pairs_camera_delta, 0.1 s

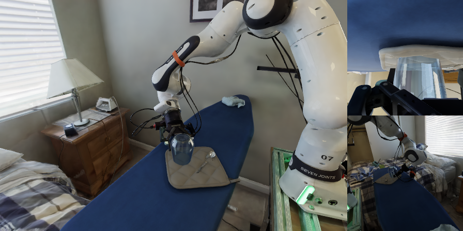R 31 135 678, 24 84 -49, 96 -12 25, 87. Camera 435, -2 -90 -43

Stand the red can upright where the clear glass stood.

position x=-14 y=-53 z=+13 rotation rx=+0.7 ry=+4.0 rz=-2.8 grip=+1
